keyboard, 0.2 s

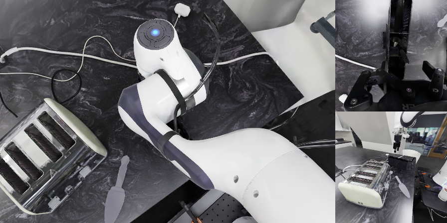R -26 830 246, -1 100 -3, -86 -2 -51, 81. Camera 1029, 0 97 22, 100 0 0

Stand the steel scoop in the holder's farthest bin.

-
